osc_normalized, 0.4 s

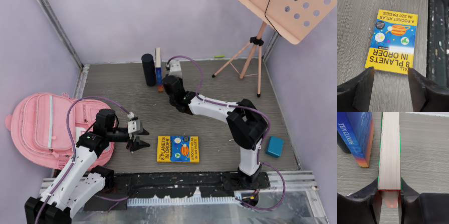R 435 -10 182, 94 2 -33, 5 -100 7, 20. L 149 114 180, 11 -92 -38, -99 -12 0, 45. Camera -188 6 964, 51 2 -86, -2 -100 -4

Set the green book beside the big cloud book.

[0.004, 0.005, 0.003, 0.003, 0.007, 0.006, 1.00, 0.000, 0.000, 0.000, 0.000, 0.000, 0.000, -0.02]
